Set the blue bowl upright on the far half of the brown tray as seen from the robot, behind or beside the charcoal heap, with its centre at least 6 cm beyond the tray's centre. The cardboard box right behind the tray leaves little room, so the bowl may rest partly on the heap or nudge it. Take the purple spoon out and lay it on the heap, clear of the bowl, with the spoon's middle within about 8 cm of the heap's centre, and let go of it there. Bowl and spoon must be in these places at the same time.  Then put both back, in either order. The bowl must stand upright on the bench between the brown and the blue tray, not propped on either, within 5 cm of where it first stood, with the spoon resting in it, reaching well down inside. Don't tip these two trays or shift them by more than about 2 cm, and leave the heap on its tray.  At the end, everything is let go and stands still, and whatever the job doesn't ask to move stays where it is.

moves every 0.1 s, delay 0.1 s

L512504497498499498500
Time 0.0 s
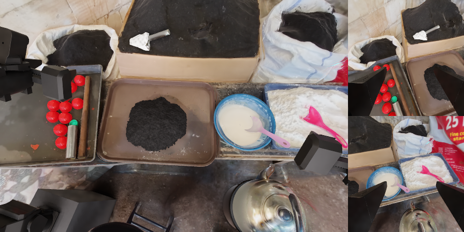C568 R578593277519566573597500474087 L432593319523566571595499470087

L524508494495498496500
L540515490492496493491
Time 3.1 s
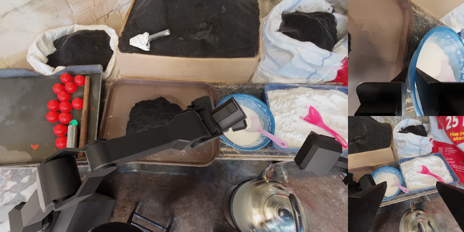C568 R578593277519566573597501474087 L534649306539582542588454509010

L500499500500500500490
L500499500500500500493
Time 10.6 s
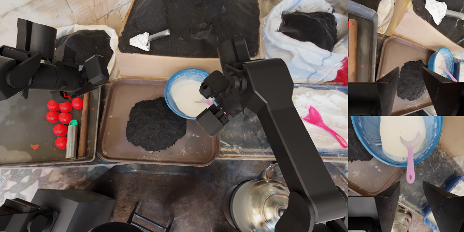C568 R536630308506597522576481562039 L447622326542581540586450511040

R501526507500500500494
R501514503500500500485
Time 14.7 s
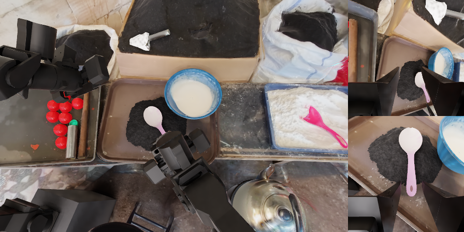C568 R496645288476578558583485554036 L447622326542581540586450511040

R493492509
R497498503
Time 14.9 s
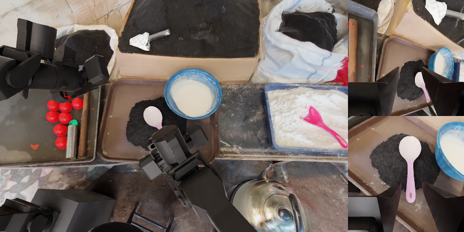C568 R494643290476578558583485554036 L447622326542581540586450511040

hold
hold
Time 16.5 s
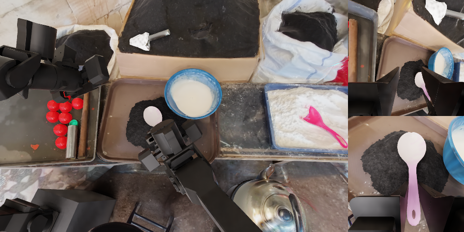C568 R492651296475577558583486555012 L447622326542581540586450511040

R500490500500500500489
R500481500
R499469500
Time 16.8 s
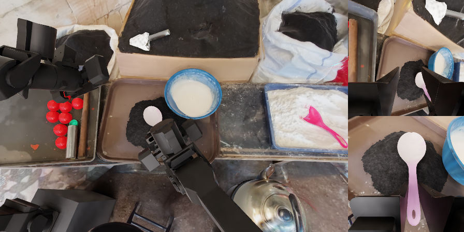C568 R492649296475578558583486555012 L447622326542581540586450511040

R500462500
R500464500
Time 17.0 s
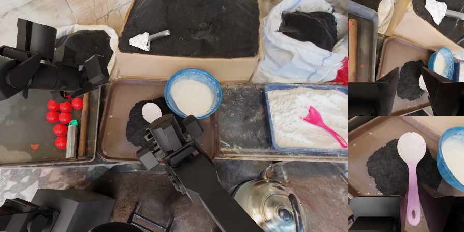C568 R492640296475577558583486555012 L447622326542581540586450511040

R500468500
R500482500
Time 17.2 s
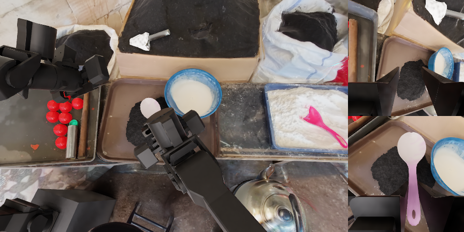C568 R492635296475577558583486555012 L447622326542581540586450511040

R501494500
hold
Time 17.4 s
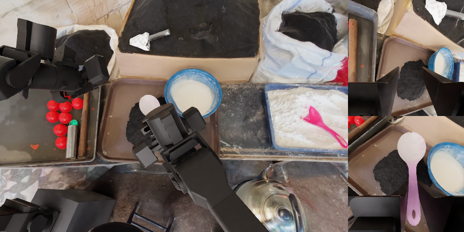C568 R492631296475577558583486555012 L447622326542581540586450511040

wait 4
R510496507499501498490
R520493514498501495490
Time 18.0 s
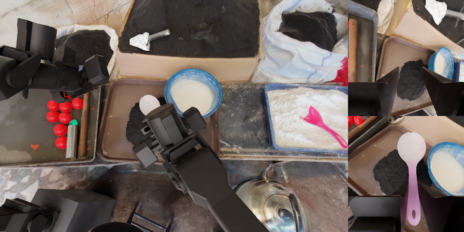C568 R492631297475578558583486554012 L447622326542581540586450511040

R536491525496502492490
R545493531494503489490
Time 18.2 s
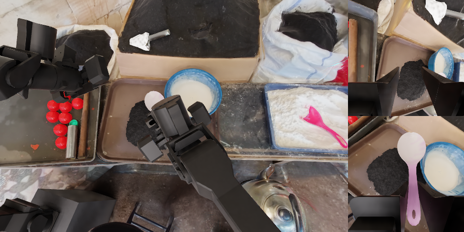C568 R497630300479580557583483554012 L447622326542581540586450511040

R553494537494504488490
R556497539494503488490
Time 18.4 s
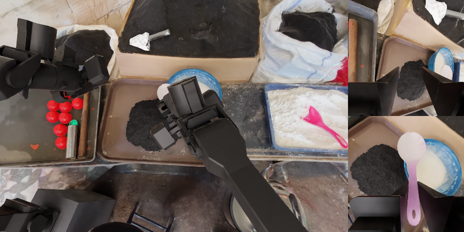C568 R507628307486583554582479553012 L447622326542581540586450511040

R541514528488502487490
R528530517483502486490
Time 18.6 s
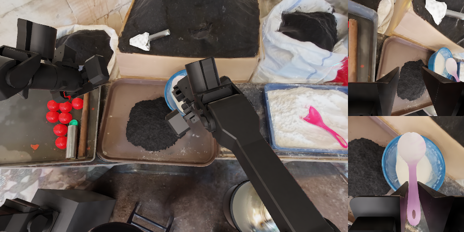C568 R518629315495587550581475552012 L447622326542581540586450511040

R510535505483501489490
R504532501486500492490
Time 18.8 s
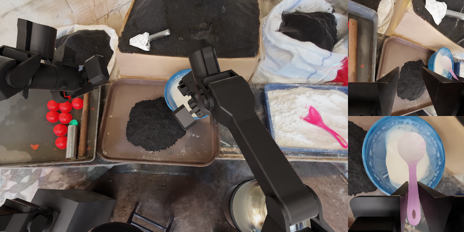C568 R522636317503592538580474555012 L447622326542581540586450511040

R501522500493500496490
R500516500498500498490
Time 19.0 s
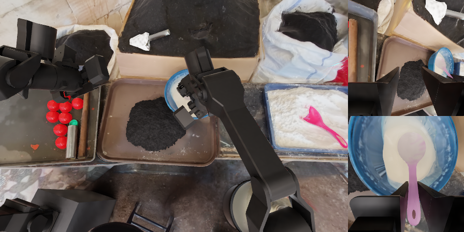C568 R523641317508595531579475557012 L447622326542581540586450511040

R499507500500500500515
R500501500500500500515
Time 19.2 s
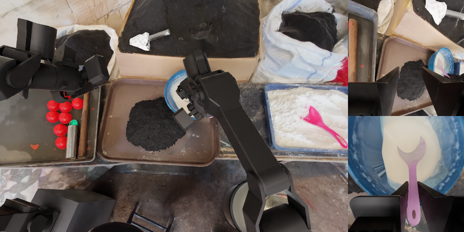C568 R523644317509595530578475557012 L447622326542581540586450511040

R500500500500500500521
hold
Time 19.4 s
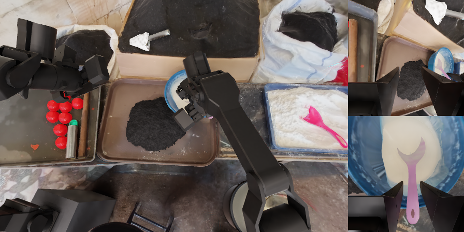C568 R523644317509595530578475557029 L447622326542581540586450511040

R499489495499500500506
R498477491
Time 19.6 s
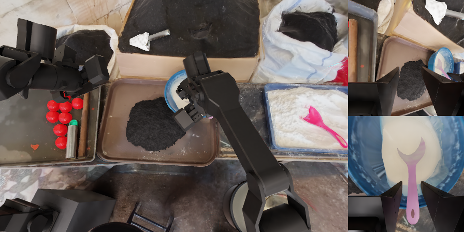C568 R523644317509595530578475557033 L447622326542581540586450511040

R504463484503502501509
R511456479505505503508
